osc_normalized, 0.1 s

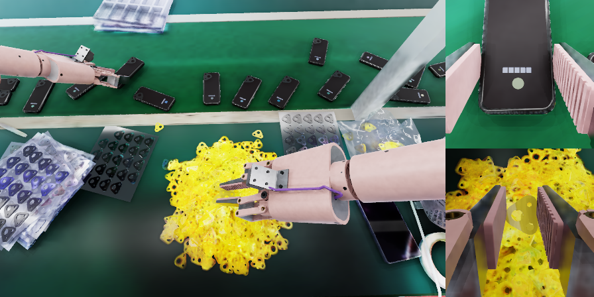R 293 -135 118, 14 64 -76, 98 -22 -1, 20. L 653 154 33, 57 -36 -74, -53 -85 1, 46. Camera 195 -128 497, 44 0 -90, -3 -100 -1

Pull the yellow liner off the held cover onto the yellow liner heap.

[0.000, 0.000, 0.000, 0.000, 0.000, 0.000, 0.61, 0.006, -0.005, 0.008, 0.006, -0.003, 0.003, 0.18]
